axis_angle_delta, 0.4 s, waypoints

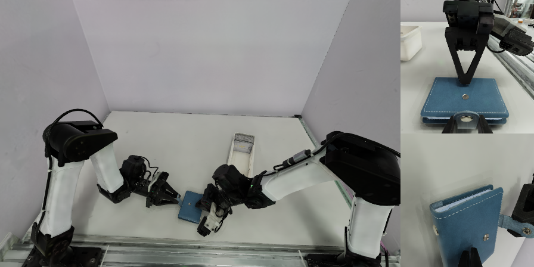R 179 17 30, 18 68 -71, 17 69 70, 0. L 196 102 41, -22 -96 -19, -98 21 3, 20. Camera -183 19 664, 76 0 -65, 2 -100 2

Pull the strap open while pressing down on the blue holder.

right position: 0.0 -0.3 -0.5; rotation: -0.94 0.32 -0.09 1.7
left position: 0.2 -0.2 0.4; rotation: -0.41 -0.88 -0.23 1.6; gripper: 1.7
